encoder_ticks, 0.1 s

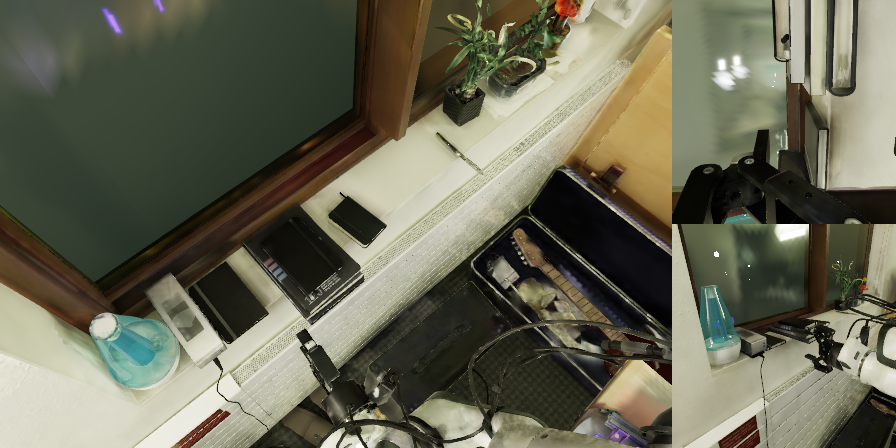R joints 39 15 -6 -133 -134 114 70, 629 238 16, 99 -14 0, 0 0 -100, 88. Camera 410 350 944, 34 -30 -89, -67 -74 0
2497,2223,1983,536,527,3341,2850,88

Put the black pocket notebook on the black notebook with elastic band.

2499,2261,1990,592,507,3363,2847,88
